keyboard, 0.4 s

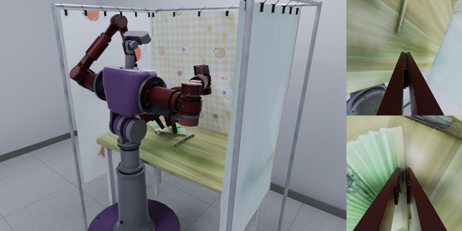R 15 707 1621, 24 97 -2, -25 4 -97, 7. L -66 596 1434, 56 80 -21, 76 -59 -27, 0. Camera 741, 0 34 94, 100 0 0

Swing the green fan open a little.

R> d2 f4 x5
